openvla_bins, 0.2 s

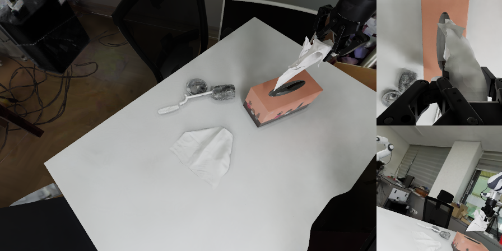R 367 -203 559, 0 45 89, 40 82 -41, 46. Camera 722, 0 -45 -89

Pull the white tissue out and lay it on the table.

117 146 120 135 133 137 17
